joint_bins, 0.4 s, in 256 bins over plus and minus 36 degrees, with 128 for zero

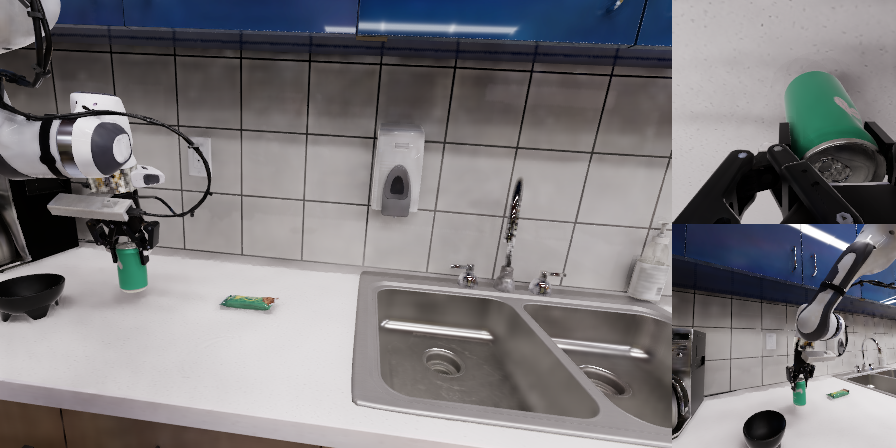R joints 13 11 4 -132 -4 154 11, 552 178 104, 20 4 -98, -14 99 2, 57. Camera -77 -346 382, 97 11 -24, 13 -99 6

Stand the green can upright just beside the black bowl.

143 114 127 106 121 137 140 50
